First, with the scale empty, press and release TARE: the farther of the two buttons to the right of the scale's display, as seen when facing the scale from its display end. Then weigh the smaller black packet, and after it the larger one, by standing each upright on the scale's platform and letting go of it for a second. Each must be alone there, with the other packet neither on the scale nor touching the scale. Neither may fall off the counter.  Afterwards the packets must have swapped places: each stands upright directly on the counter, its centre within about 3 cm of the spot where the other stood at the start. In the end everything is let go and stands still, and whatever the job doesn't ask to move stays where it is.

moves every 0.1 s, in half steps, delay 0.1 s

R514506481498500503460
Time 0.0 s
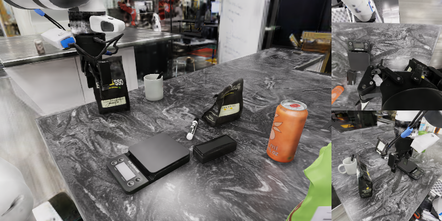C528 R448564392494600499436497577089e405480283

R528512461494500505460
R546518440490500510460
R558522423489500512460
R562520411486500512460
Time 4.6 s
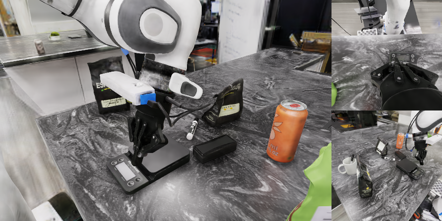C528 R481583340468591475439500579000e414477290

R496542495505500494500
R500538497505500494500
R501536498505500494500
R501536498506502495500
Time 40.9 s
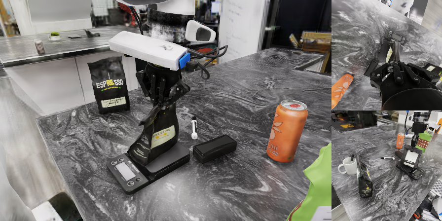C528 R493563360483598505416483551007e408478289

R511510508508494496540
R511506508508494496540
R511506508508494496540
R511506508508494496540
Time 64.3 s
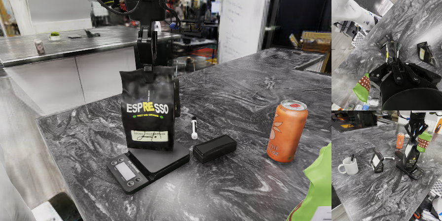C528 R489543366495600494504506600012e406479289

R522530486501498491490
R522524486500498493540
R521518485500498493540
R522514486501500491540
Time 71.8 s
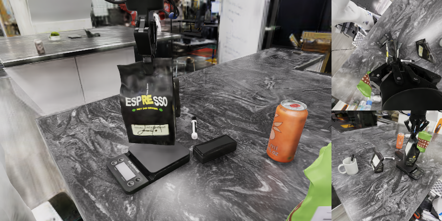C528 R490538368499600494508506600012e406478290

R596502582502484501490
R599500582502484501490
R599498582502484501490
R599498582502484501490
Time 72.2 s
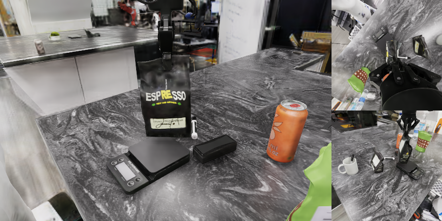C528 R501539376499600494502506600012e416475298

R598498583503484500490
R598500583503484500490
R596500582501484498490
R597500581501486498490
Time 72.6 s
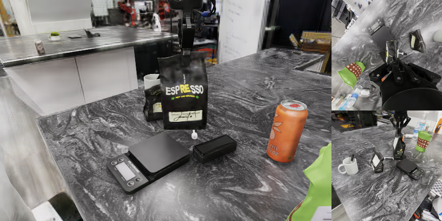C528 R512539385499600493496507600012e427475307

R597500581503486500490
R596502582503486500490
R596504582503486500490
R594508581502486501490
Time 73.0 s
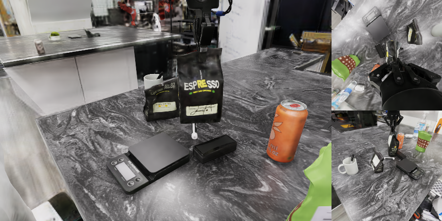C528 R524540394500600494491506599012e438476316

R593510580500486500490
R591514579499486502490
R587518578499486502490
R578526574500486503490
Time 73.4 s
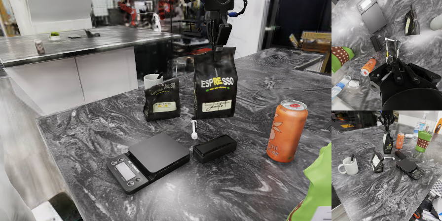C528 R536542403501600494486506599012e449481325

R568530567500486503490
R555530557499488502490
R540530547499490502490
R527528537500490500490
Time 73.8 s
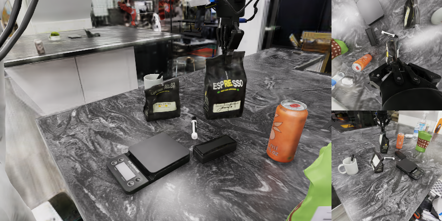C528 R545547410500600494482506598012e458486332

R516524529500492500490
R511520525501492498490
R510516524501494498490
R510516524502494497490
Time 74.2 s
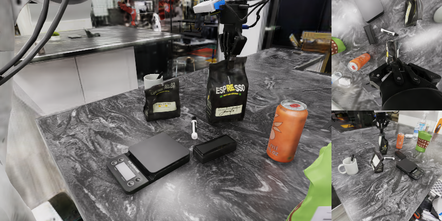C528 R547551412499600493481507598012e461489335

R510518524502494497490
R508522526502494497490
R508520526504494498490
R508516523505494496540
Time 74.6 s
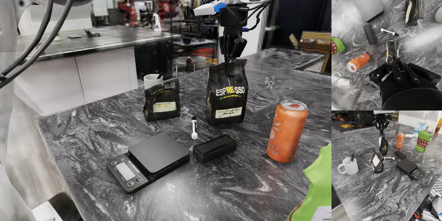C528 R547553412499600492480507598012e462489335

R508510523505494496540
R506506522505494496540
R503506520504494498540
R503508520502494497540
